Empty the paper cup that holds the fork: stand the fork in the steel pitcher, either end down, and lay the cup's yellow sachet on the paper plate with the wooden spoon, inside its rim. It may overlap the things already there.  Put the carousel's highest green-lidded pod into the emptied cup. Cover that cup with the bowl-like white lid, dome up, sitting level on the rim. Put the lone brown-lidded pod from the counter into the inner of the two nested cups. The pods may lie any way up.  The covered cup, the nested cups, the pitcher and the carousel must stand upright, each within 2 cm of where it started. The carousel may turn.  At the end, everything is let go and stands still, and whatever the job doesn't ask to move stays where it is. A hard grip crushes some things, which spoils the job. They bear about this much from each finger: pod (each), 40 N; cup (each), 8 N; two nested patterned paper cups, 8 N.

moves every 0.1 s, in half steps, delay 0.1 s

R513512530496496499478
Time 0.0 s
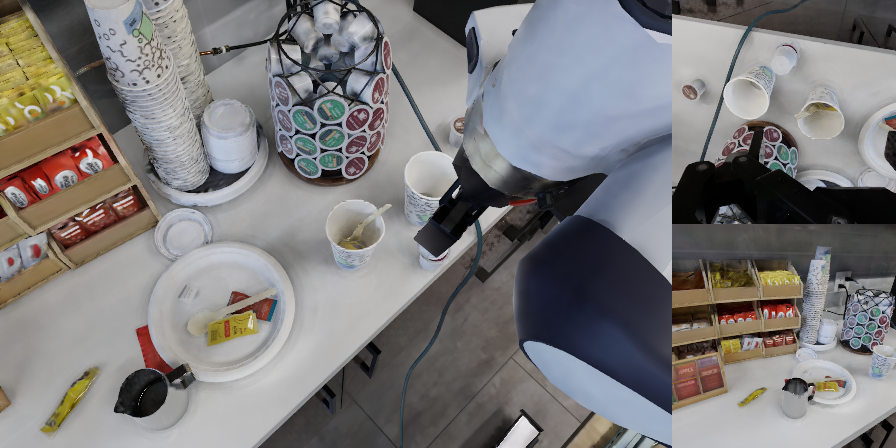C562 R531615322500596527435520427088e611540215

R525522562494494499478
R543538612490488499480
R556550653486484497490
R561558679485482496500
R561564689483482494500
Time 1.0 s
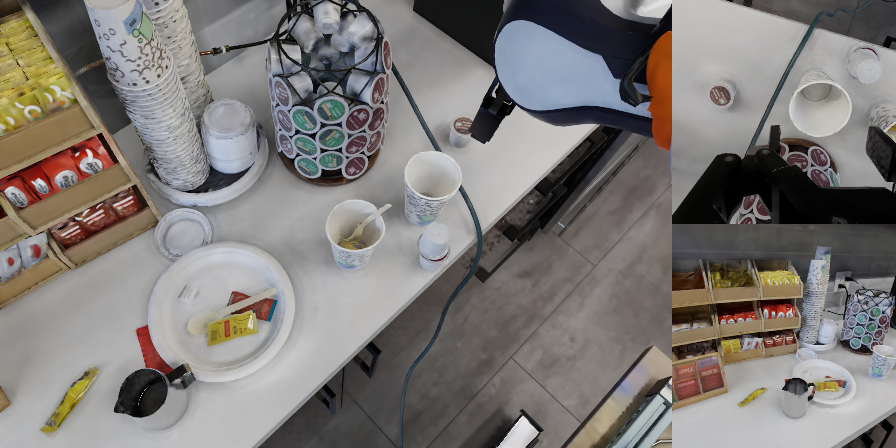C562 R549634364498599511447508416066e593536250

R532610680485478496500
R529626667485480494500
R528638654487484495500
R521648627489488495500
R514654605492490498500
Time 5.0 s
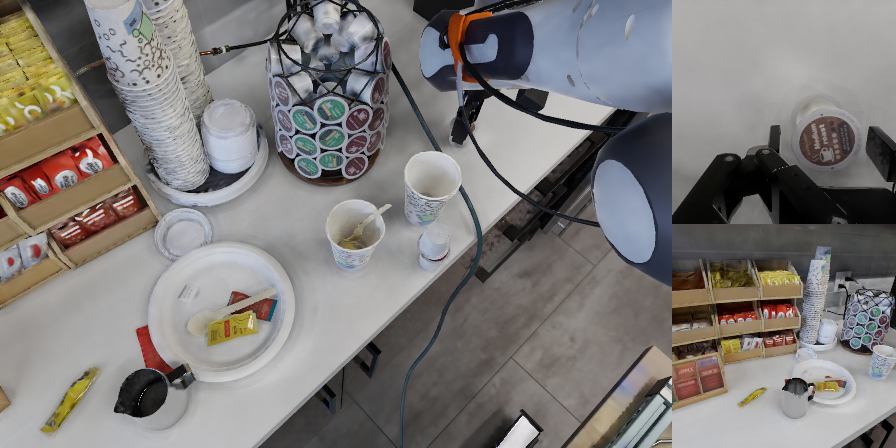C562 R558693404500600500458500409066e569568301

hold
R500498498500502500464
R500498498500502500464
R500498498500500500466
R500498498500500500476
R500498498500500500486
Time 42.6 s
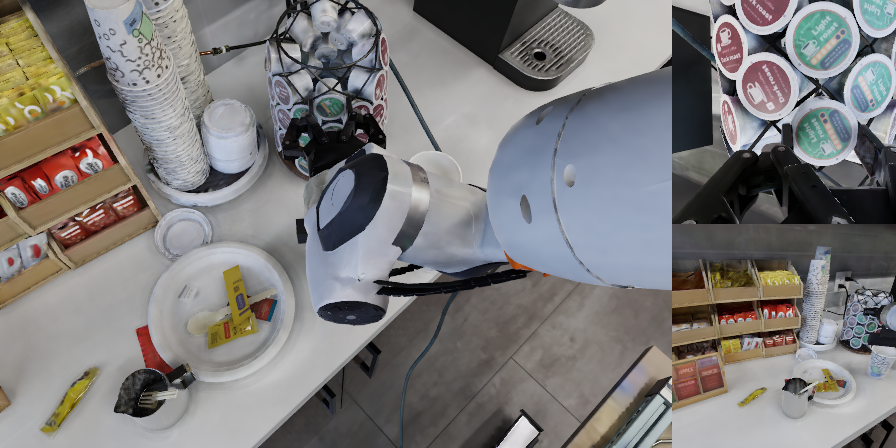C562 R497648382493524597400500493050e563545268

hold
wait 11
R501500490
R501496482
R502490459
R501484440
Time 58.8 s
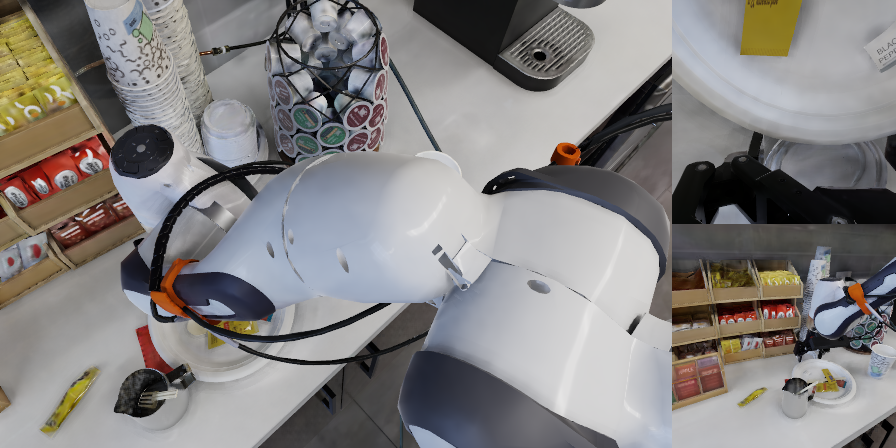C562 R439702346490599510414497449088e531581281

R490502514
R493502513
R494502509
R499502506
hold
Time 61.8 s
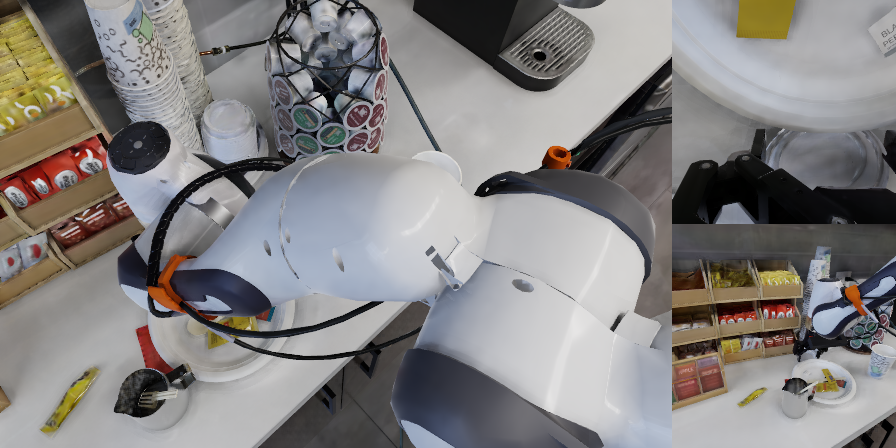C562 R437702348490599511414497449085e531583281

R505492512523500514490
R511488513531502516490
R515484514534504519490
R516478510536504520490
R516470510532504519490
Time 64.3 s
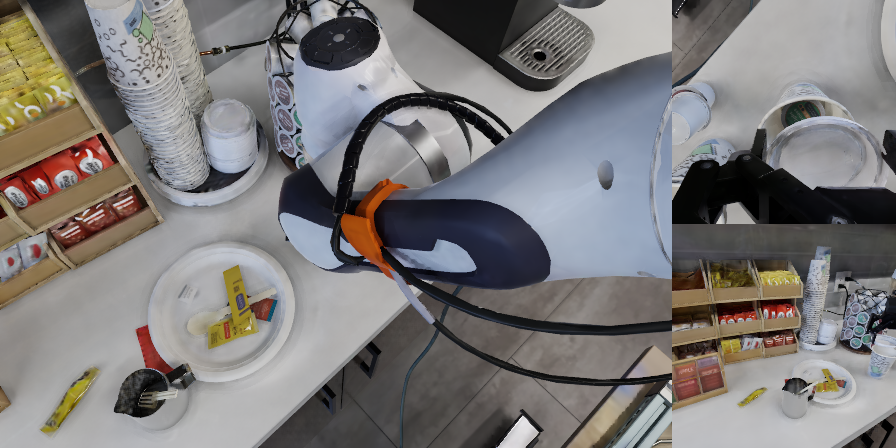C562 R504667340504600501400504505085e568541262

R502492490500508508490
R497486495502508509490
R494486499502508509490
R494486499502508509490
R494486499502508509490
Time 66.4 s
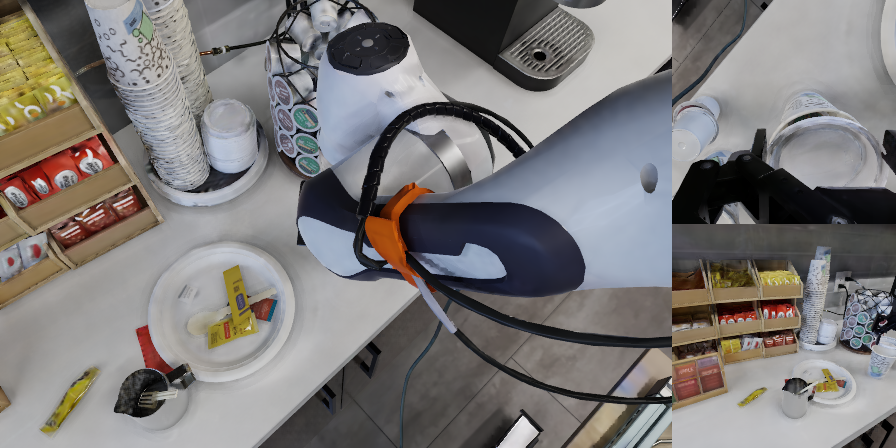C562 R505667338500600500400500508085e571540260

R497532505
R497532503
R497530503
R499524504
R499518504
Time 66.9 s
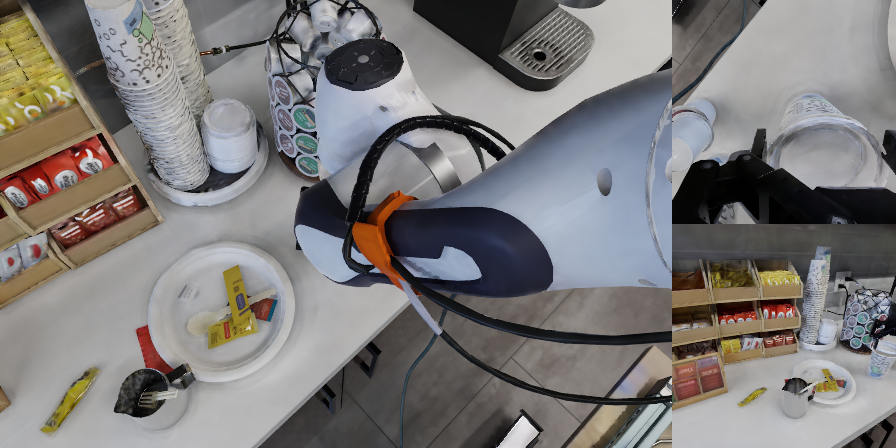C562 R505672338500600500400500510084e568541262

R500510502
R500506502
hold
hold
hold
R500500500500496500514
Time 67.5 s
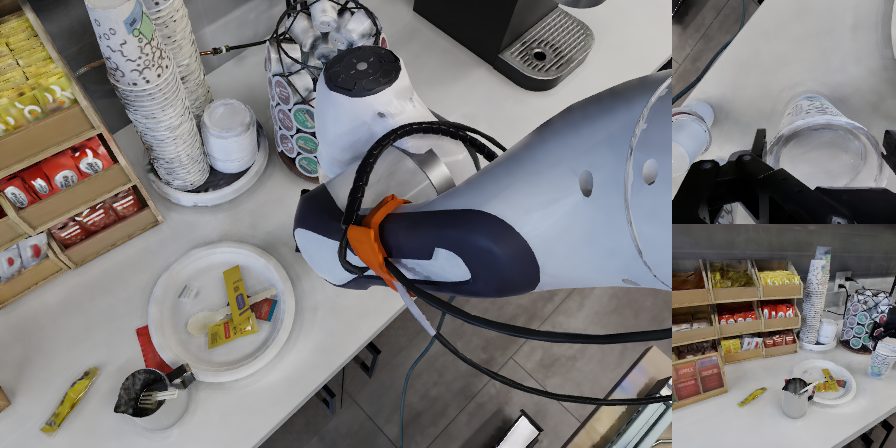C562 R505674339500600500401500510084e567542262

hold
hold
hold
hold
hold
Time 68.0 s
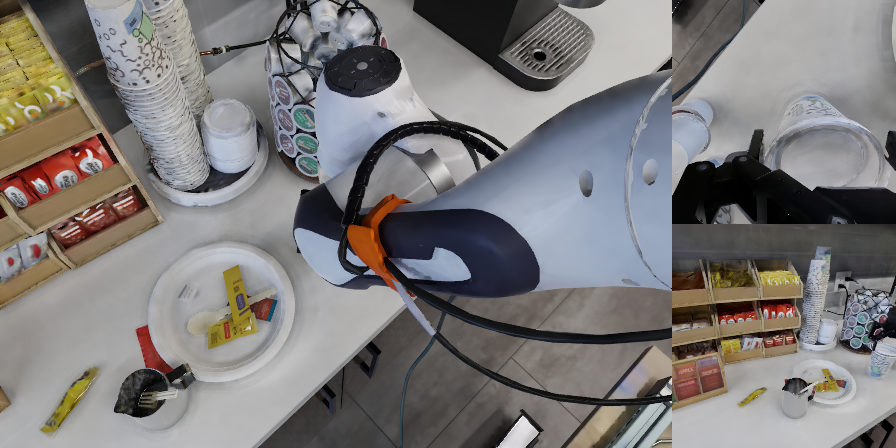C562 R505674339500600500400500509088e567542262

hold
hold
hold
hold
R499500489
R497500479
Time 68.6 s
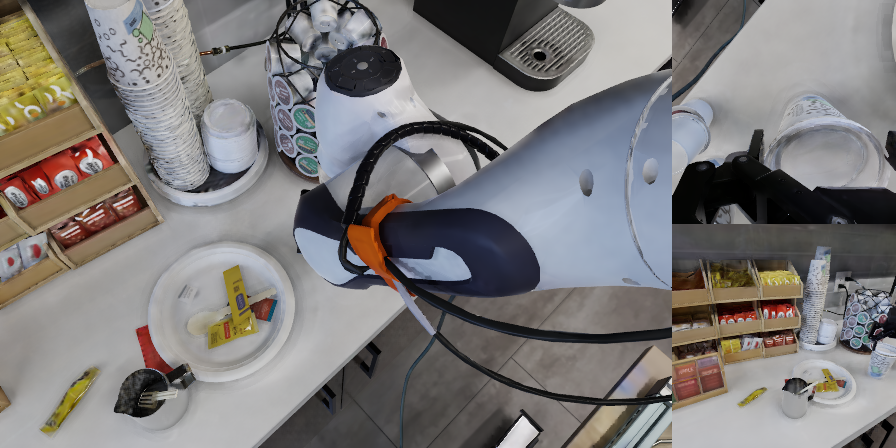C562 R505674339500600500400500508088e567542262

R497500462
R498500450
R501496455519502499500
R505488466538504497500
R507484473554504498500
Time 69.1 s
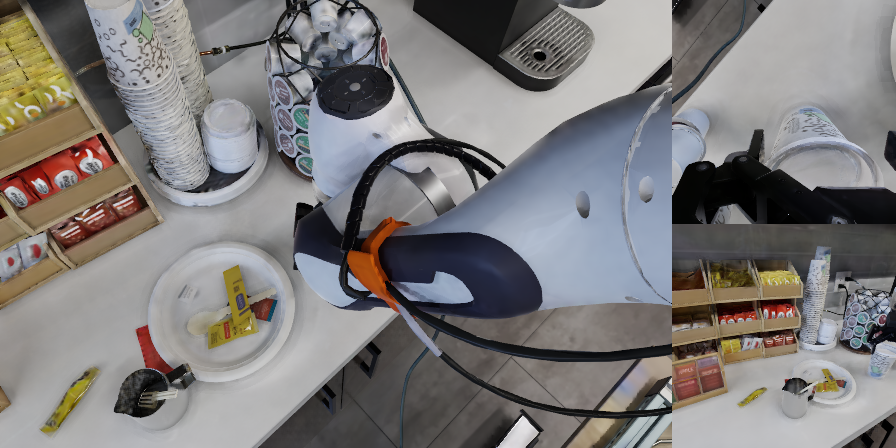C562 R504675335501600505400501507088e568541261

R509482473563504498500
R512482478558504500500
R511484482547504504500
R511482490548502504500
R510482501555500504500
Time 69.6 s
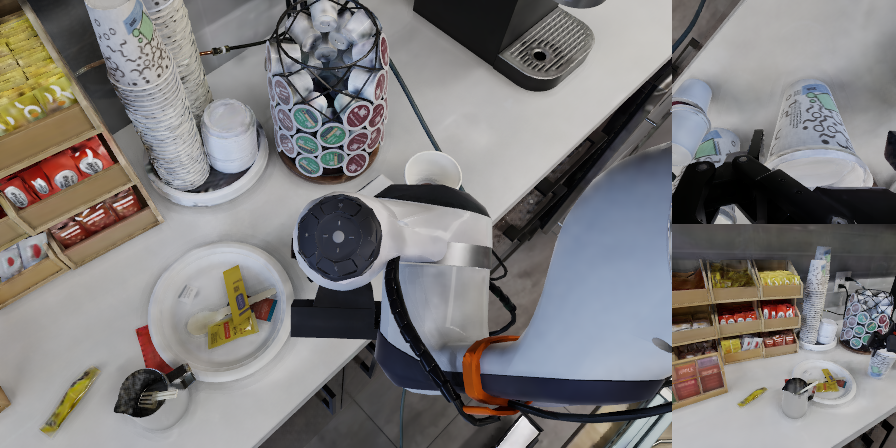C562 R504675334505592539400503505088e571539257

R509480506562500501500
R512480509570496502500
R511476515578492504500
R506474518583486507500
R501478519587482508500
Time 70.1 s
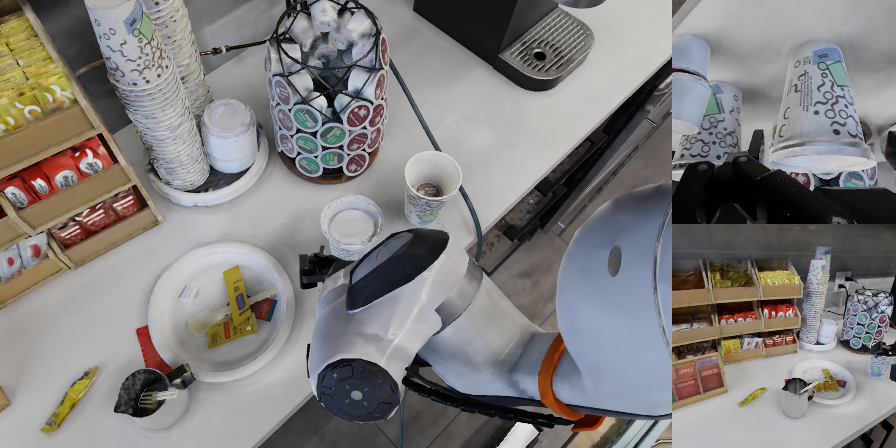C562 R507674335502569572400503500088e570539256

R497480518584480511500
R494482517583476513500
R488486513571476514500
R490486516564478515500e504574691
R493482521554480516500e522572696
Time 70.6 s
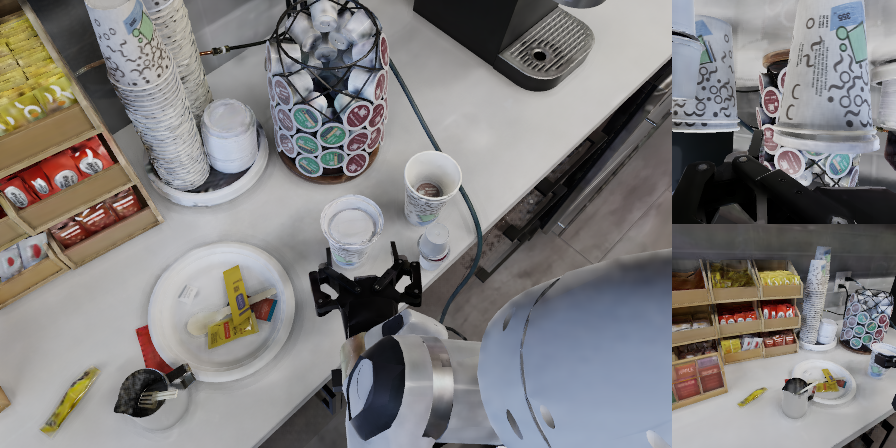C562 R508673337492532595401505490088e560544258

R491478518547482518500e532570688
R485476511536486522500e538560658
R479474503525490525500e535546621
R482478499515494522500e527532579
R486484498508496517500
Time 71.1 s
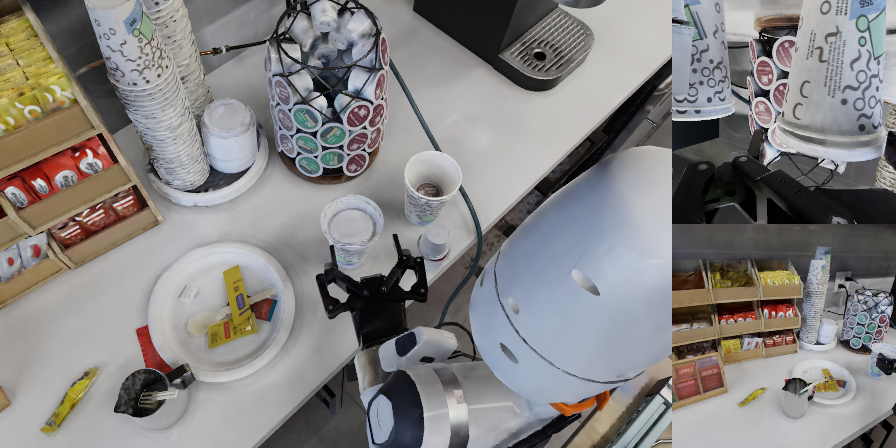C562 R509672340485513598401505484088e561551278

R488486497506496510500
R489486495506496508500
R490486498504496507500
R494486500504498507500
R496490499503498505500
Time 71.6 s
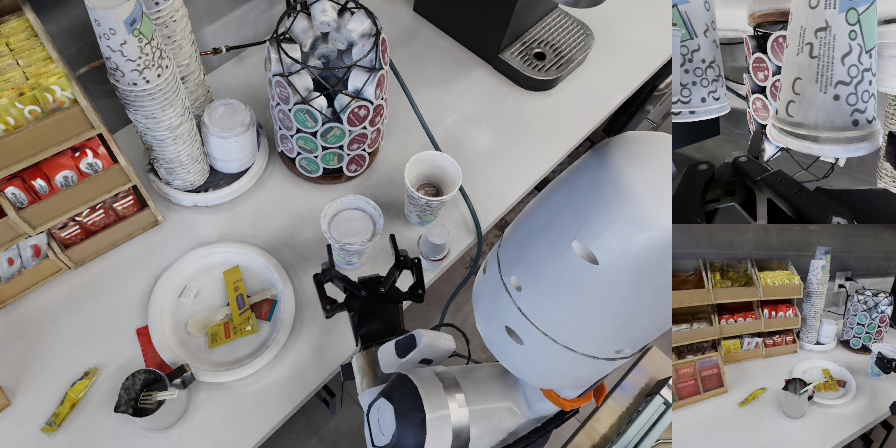C562 R507671340484510598401502483088e563553282

R498494500
R499496498
hold
hold
hold
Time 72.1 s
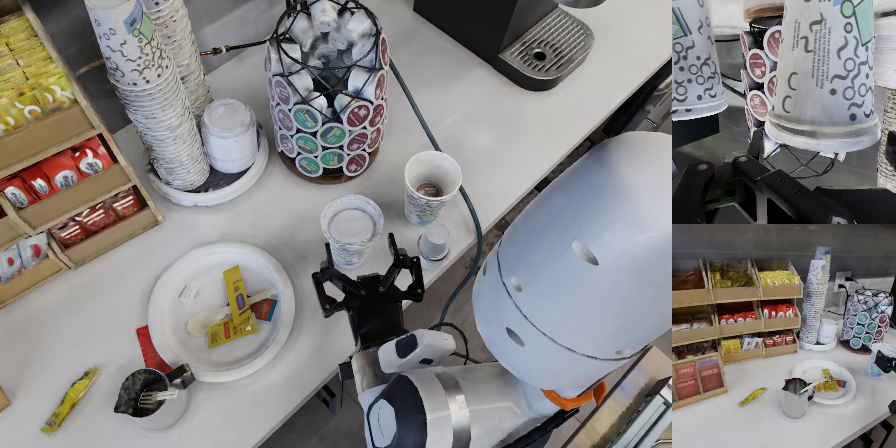C562 R507670340483509598401500483088e563553282

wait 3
R496498507
R494498515
R492498523
R490500532e521514532
R492500537e527518540
R496504540
R499510537
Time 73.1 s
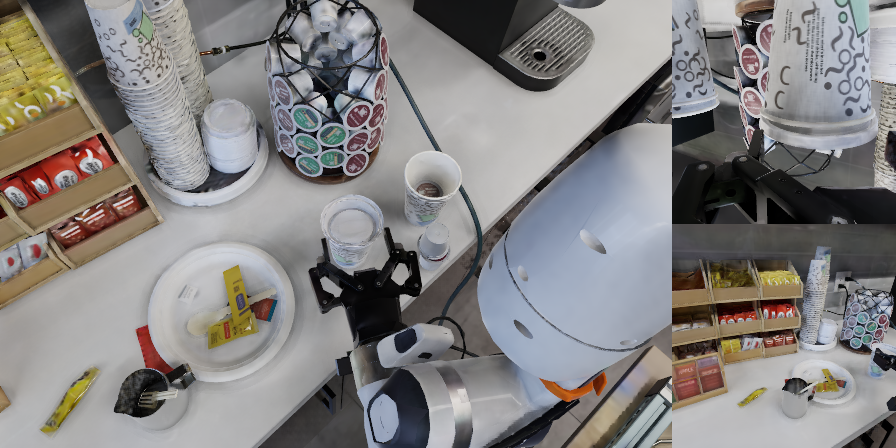C562 R506669342481508598402498481088e565553283

R494512530
R493512521e522524543
R492510514e519522538
R496512515
R498512514499504496500
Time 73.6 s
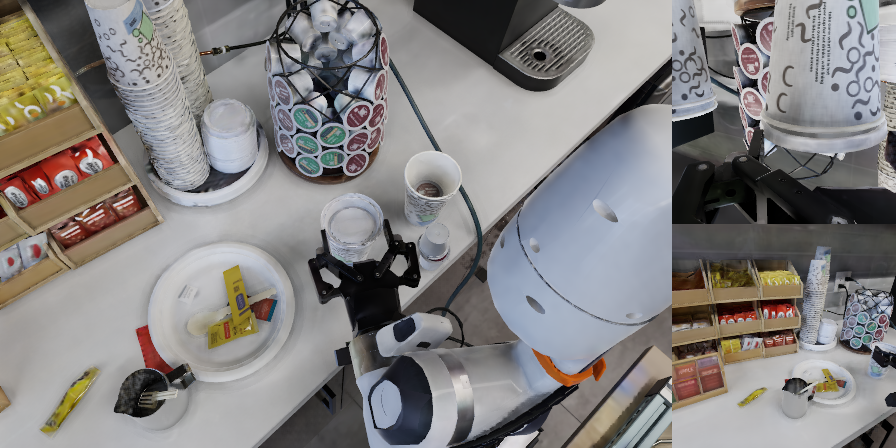C562 R505669344481508598402498481088e568554287

R498510514
R495508511
R498506508
R499504504
hold
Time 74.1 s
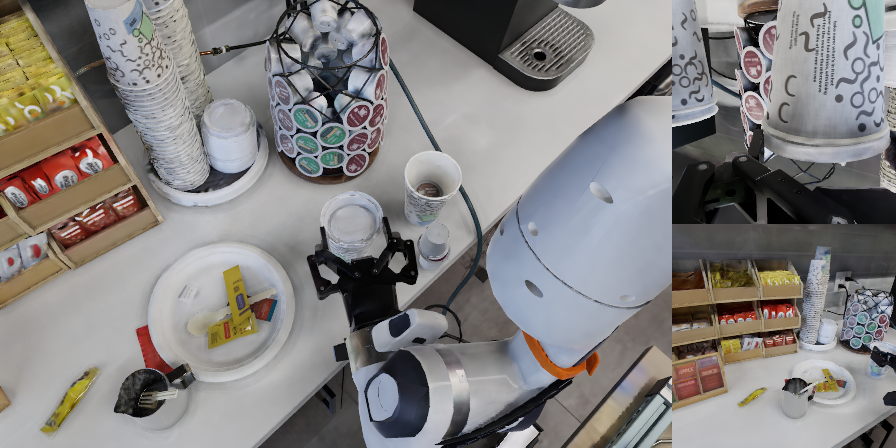C562 R505670346483508598402500483088e569557290

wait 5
R500496500
R502494500
R502494500
R500494500e515500506
R500494498e515500506
R500496498
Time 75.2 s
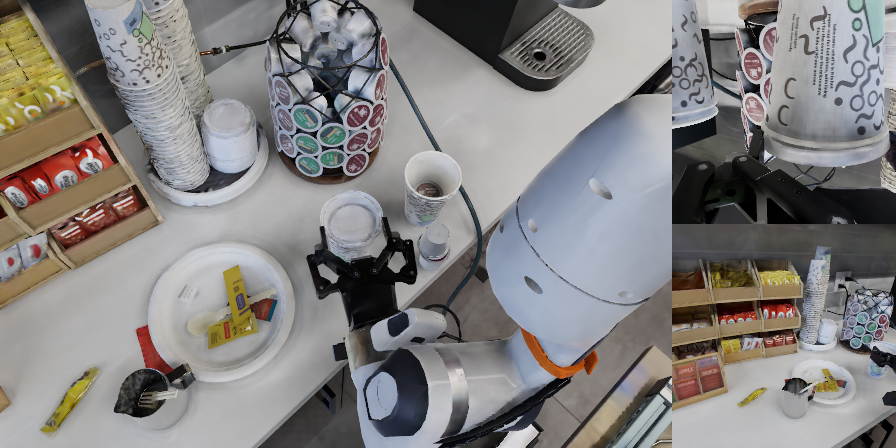C562 R505670346483509598401500483088e569557291

R503498497
R503500497
R501498496
hold
hold
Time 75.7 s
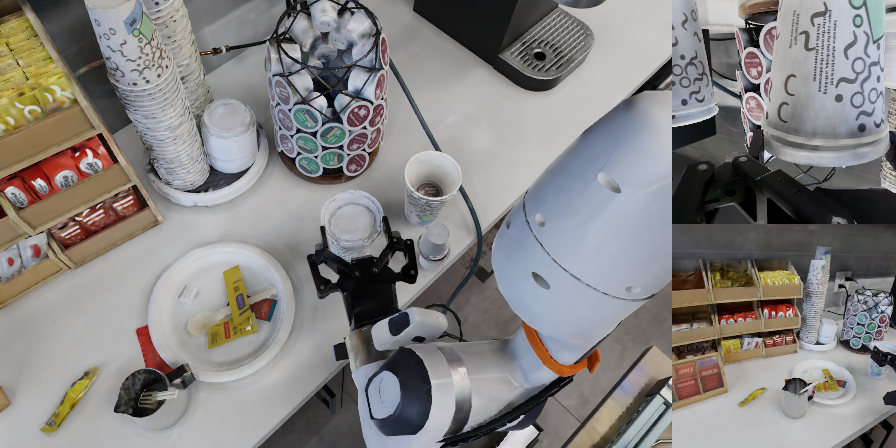C562 R505670346483509598402500483088e570557291

hold
hold
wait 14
R500500500500500500490
R500500500500500500490
R500500500500500500491
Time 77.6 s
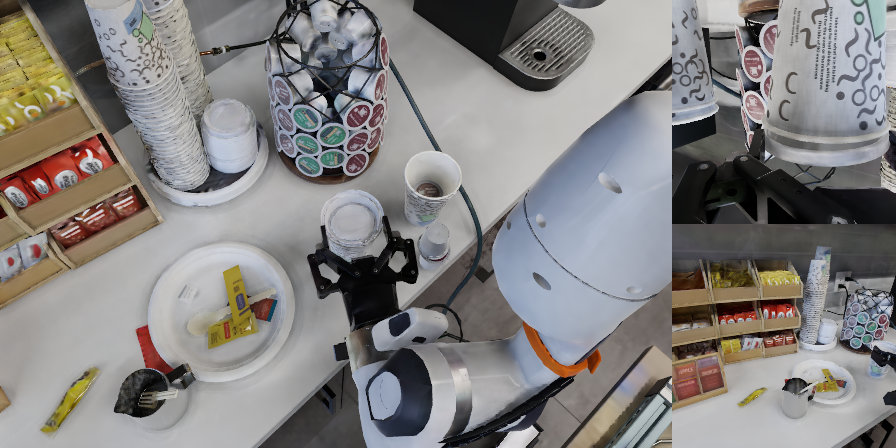C562 R505670346483508598402500483087e571557291

R500500500500500500492
R500500500500500500492
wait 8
R500486500
R500472500
R500452498505498472490
R505436497512496445490e516442430
R508430492518494414490e507432409
R511430488524492392490
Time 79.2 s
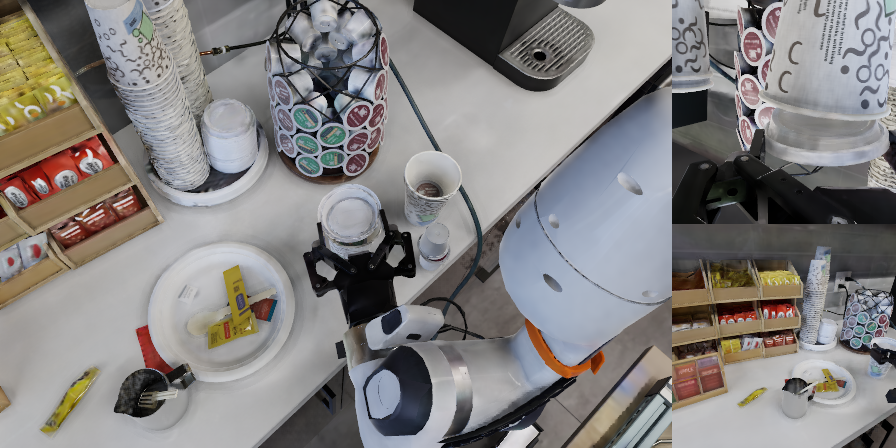C562 R504665346483507598403515482086e572554289

R513444489526494376490
R511454488530494369490
R507464487531496365490
R505472489531496365490
R506482491531498363490
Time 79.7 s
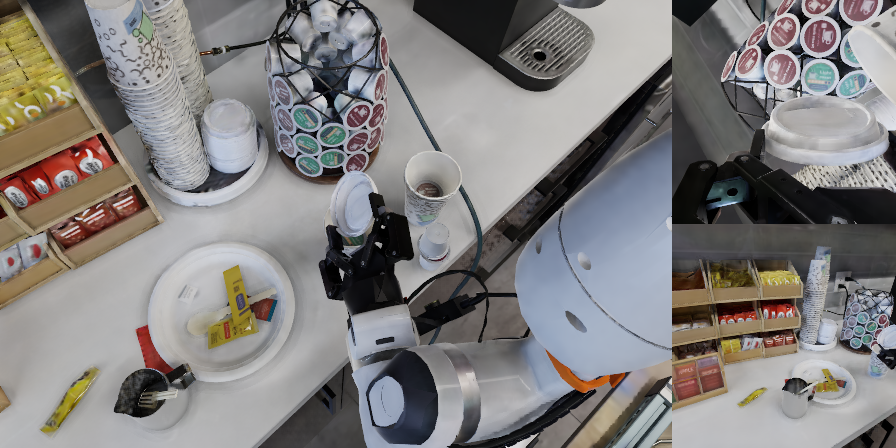C562 R505657345482503598444582487086e571548279

R508488494531498363490
R510496494533502364490e466496471
R510500494533504366490e462504480
R508506492534504366490
R506512491534506366490
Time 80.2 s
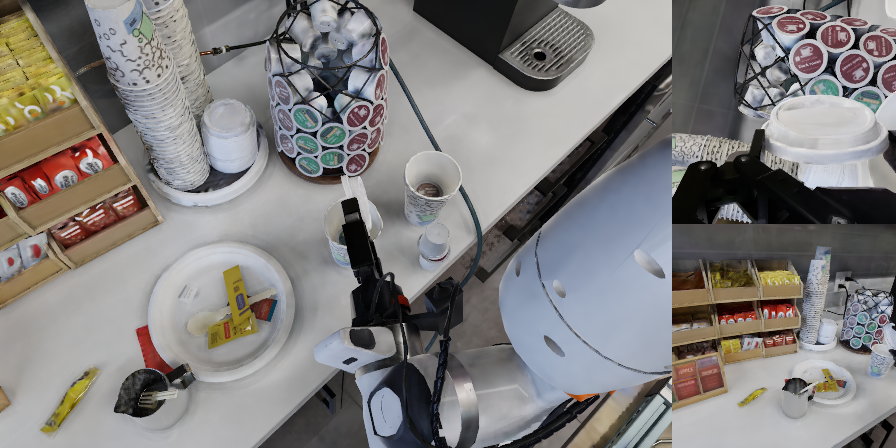C562 R505658343481499598529596506086e566548277

R508524494533508370490
R507534496531510374490
R505542497528510385490
R500544502525510397490
R497538505522508415490
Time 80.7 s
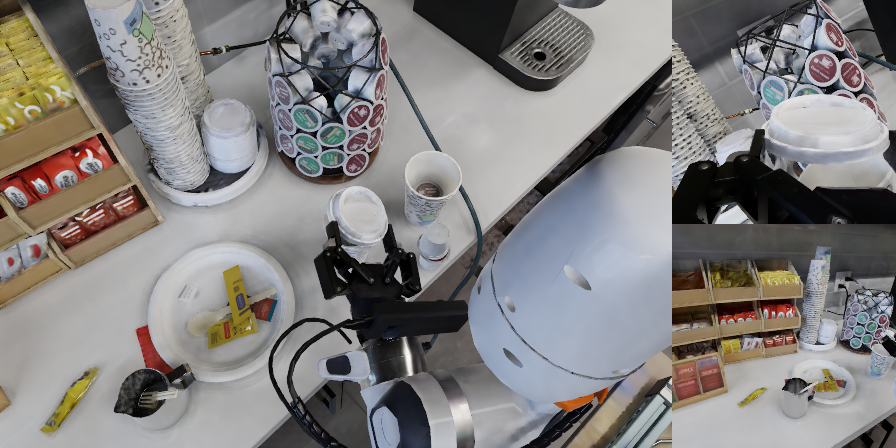C562 R507662341481494598589542520086e560552279

R494534507518508430490e450536510
R492526508512506452490e460528504
R492516508510504468490
R492508506506504483490
R494502507504504491490
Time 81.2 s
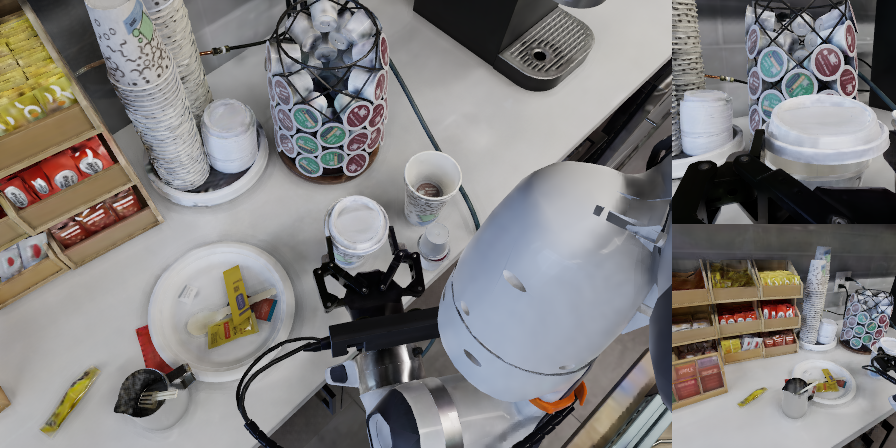C562 R507667341481493598598503519086e555557282

R496500507
R496498507
R499498506
R499498506
R499500504
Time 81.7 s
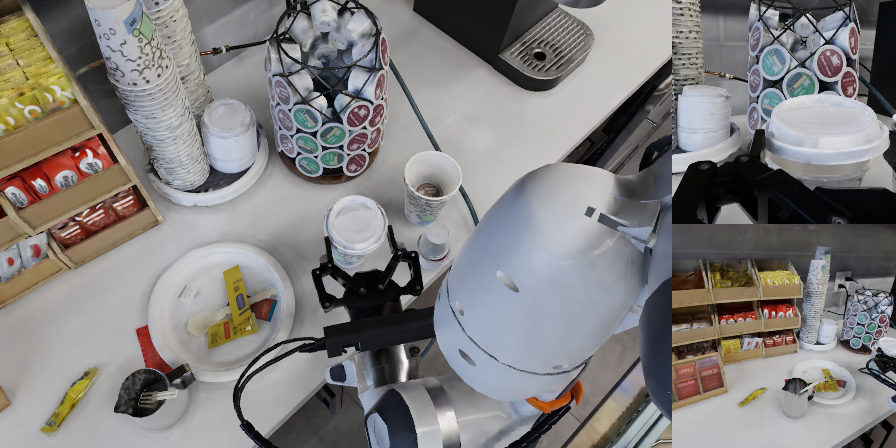C562 R507667342481492598598499519086e554558282

hold
hold
hold
hold
hold
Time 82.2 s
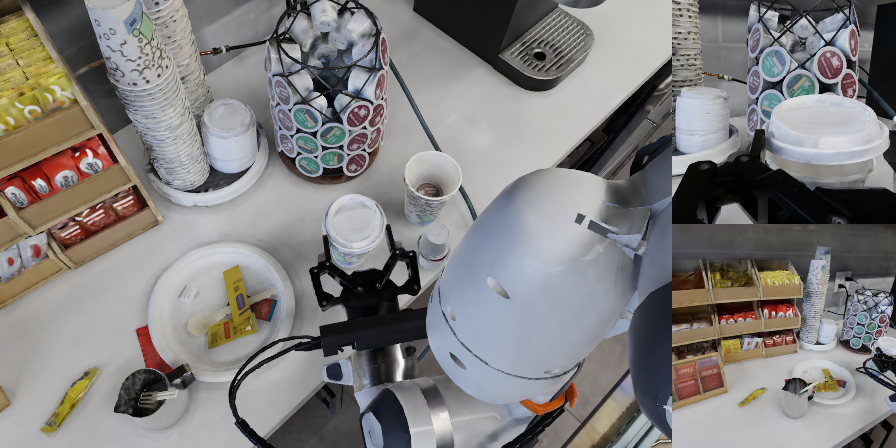C562 R506667342482492598598498518086e553558281

hold
hold
hold
R502504500
R502508500499500504490
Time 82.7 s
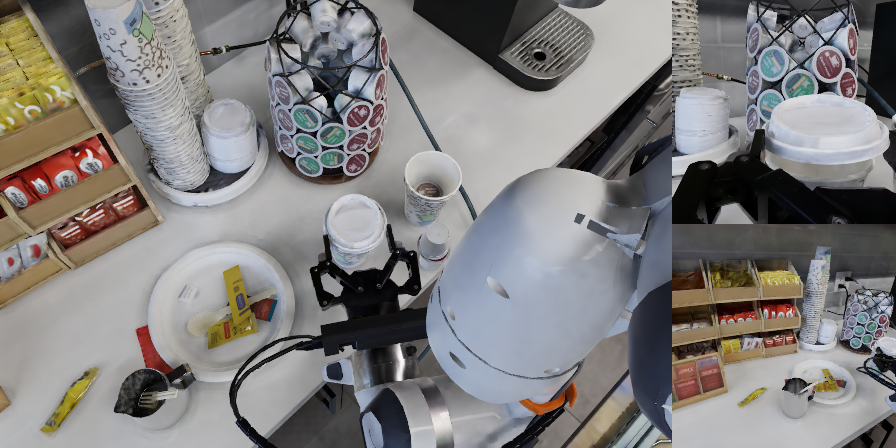C562 R506667342482492598598499518086e552558281

R500512500
R500516500497500505490
R498516501
R498516501499500506490
R498510501
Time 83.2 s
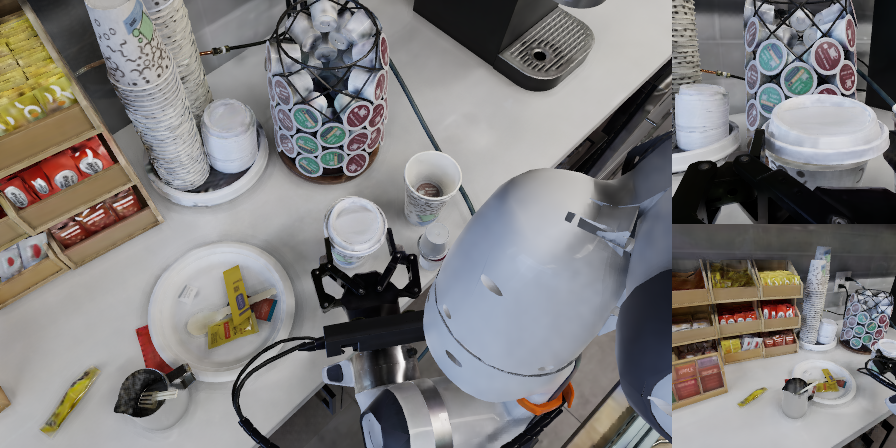C562 R507670342483493598598502517086e552560282

R498506501
R498502501
hold
hold
hold
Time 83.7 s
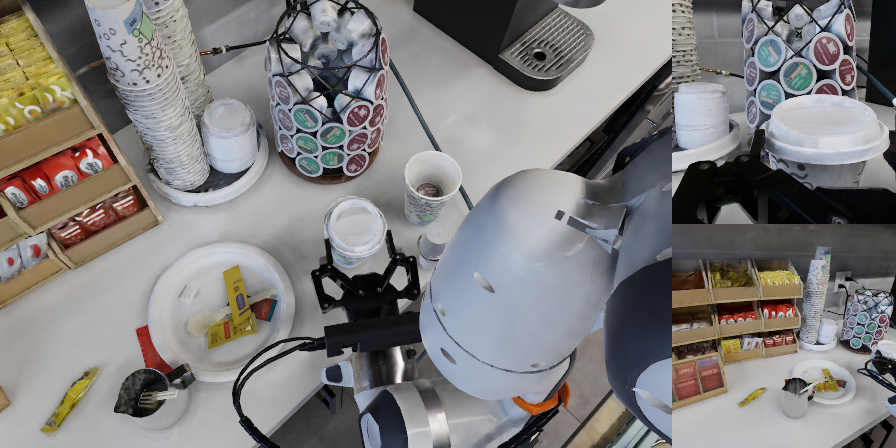C562 R507671342483493598598504517086e551561283

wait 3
R497502503
R497502505
R496502509
R497502514
R496502515
R496504515
R495506513
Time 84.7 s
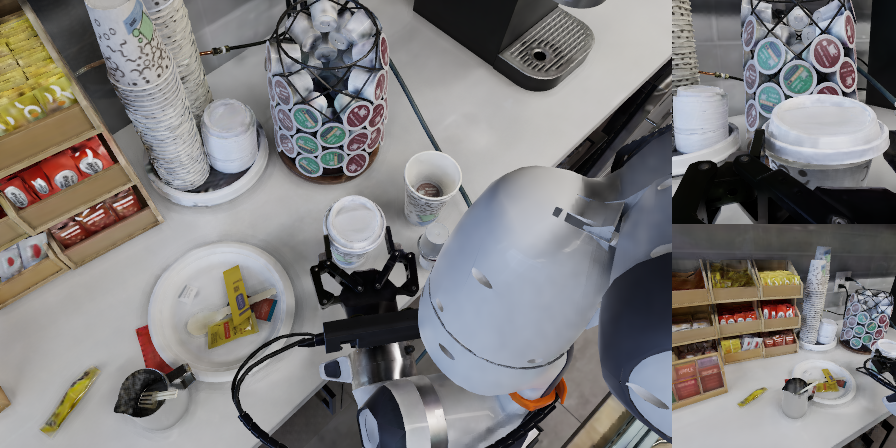C562 R506670344484492598598504517086e551561284

R495508511
R496510507
R497512505
R497510503
R497508503
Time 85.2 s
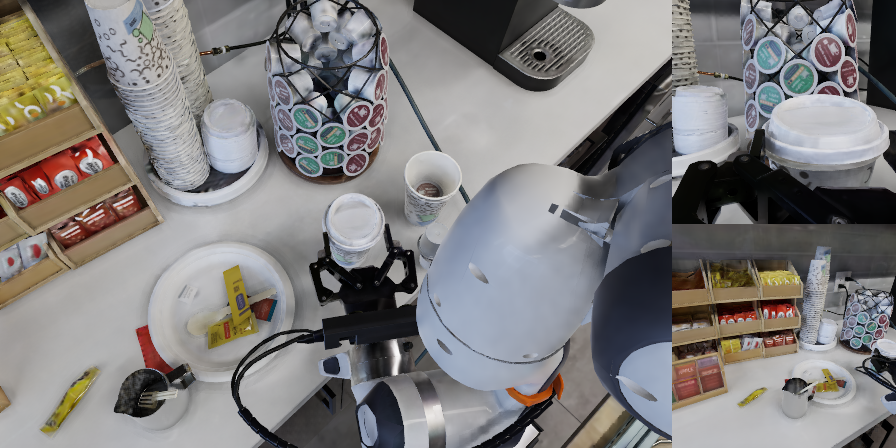C562 R506671345484492598598504517086e551562284

R497506503
R499504504
R499502504
R499502504
hold
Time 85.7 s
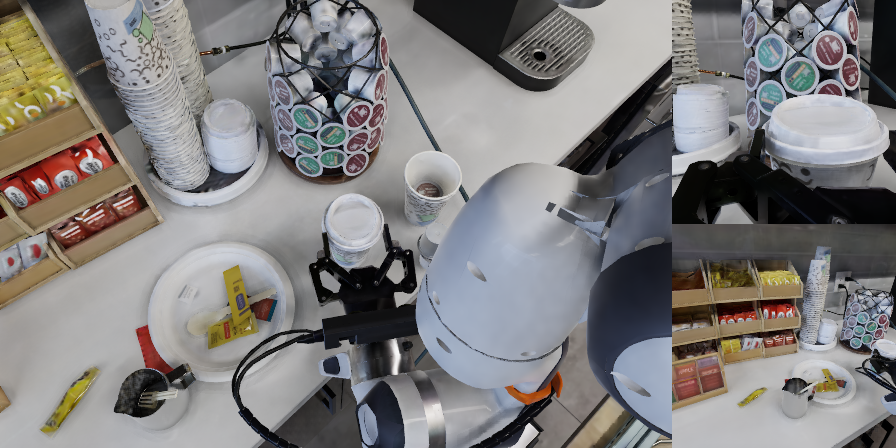C562 R506672345483492598598504517086e551562285

hold
hold
hold
hold
hold
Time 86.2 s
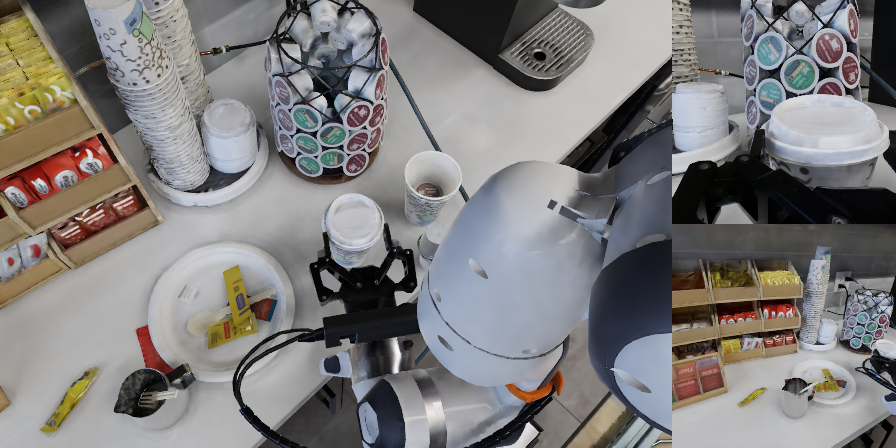C562 R506672345483492598598504517086e551562285

hold
hold
R500498500500500498514
hold
hold
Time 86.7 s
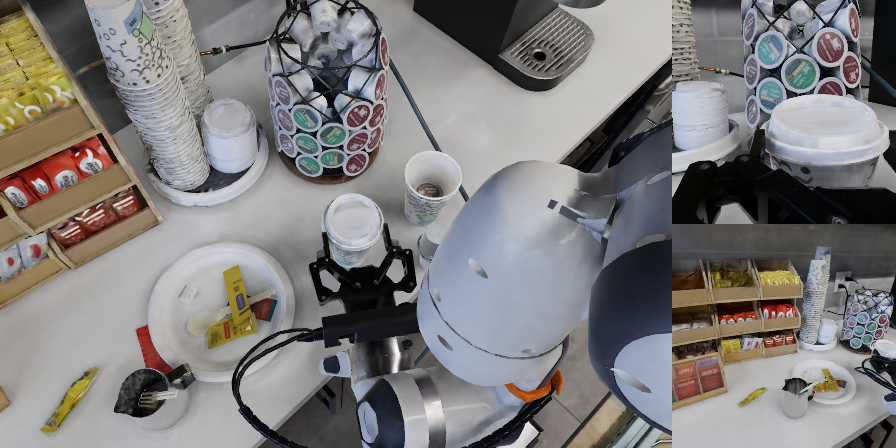C562 R506672345483493598598504517087e551562285

hold
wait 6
R502498490
R503498480
R508496461
R513494443
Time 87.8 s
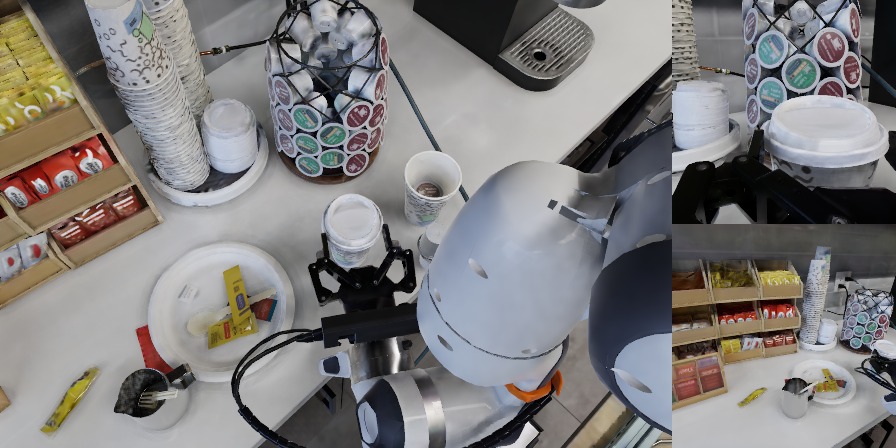C562 R505672345482493598598504518088e551562285

R519486426
R523476417
R523472427
R519470441
R518474463505500505500
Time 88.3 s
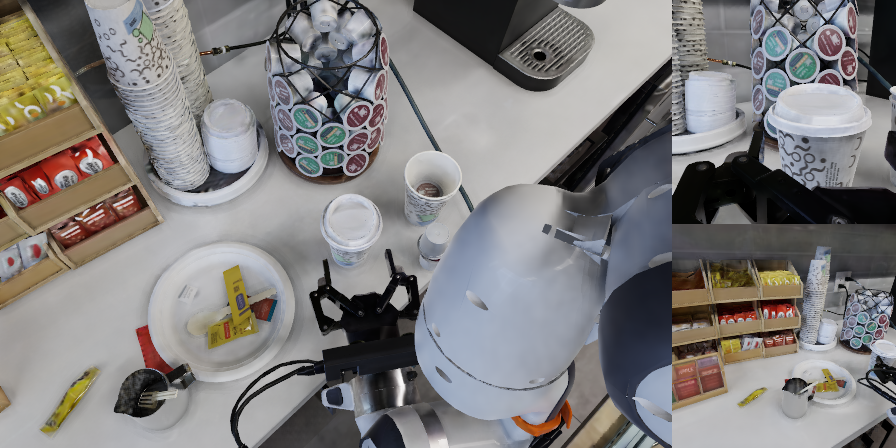C562 R506672334482495598598502518088e550561283

R516476477505502505500
R516480486505502505500
R516482488505502505500
R514484487505502505500
R513484489505502505500
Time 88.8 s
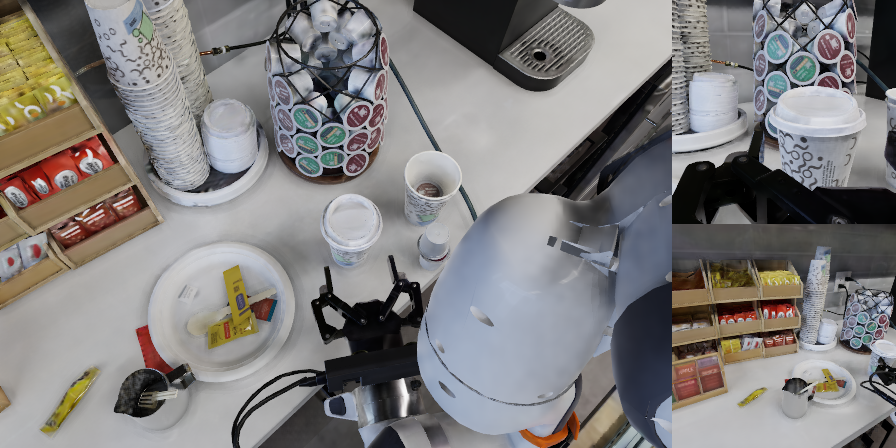C562 R507671332482495598598501518088e550560281

R509486488505502505500
R504490491
R501494494
hold
hold
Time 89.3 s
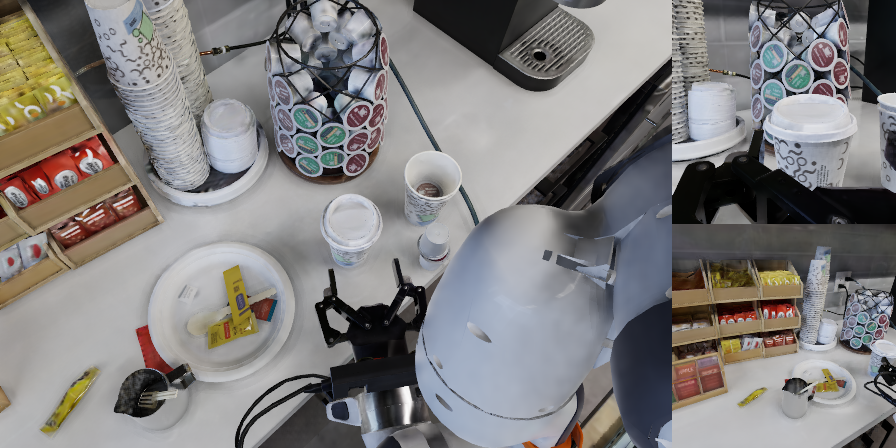C562 R508669330483492598598503518088e549560280

hold
hold
hold
hold
hold
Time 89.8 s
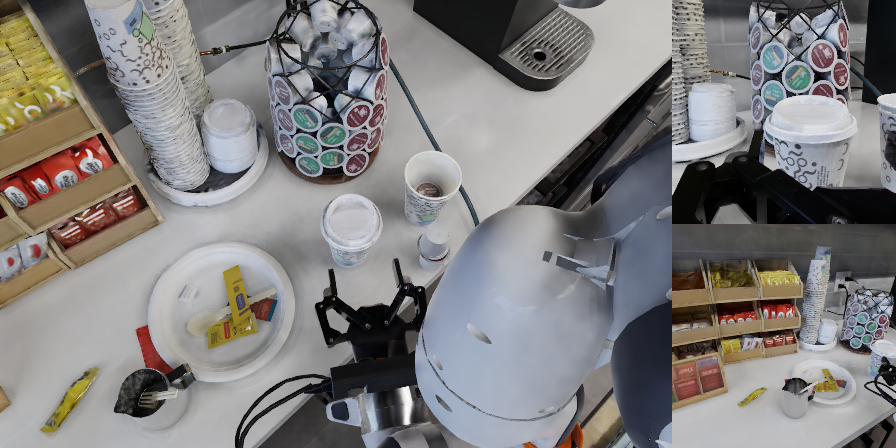C562 R508669330483492598598503518088e549560280

hold
hold
hold
hold
hold
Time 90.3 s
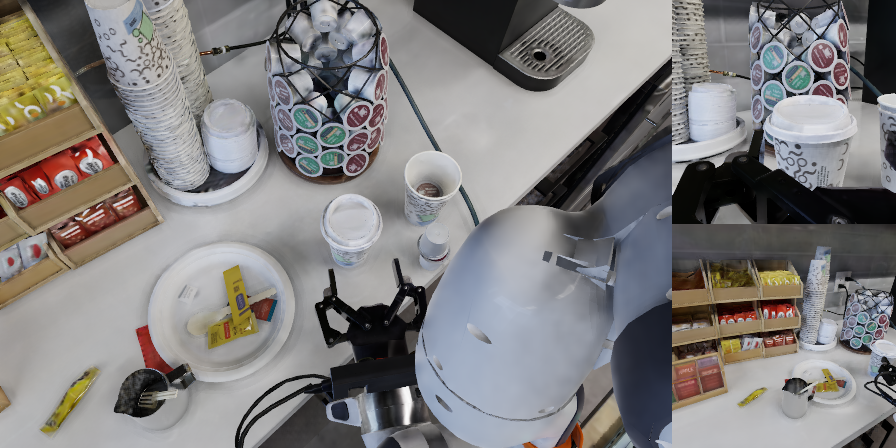C562 R508669330483492598598503518088e549560280

hold
hold
hold
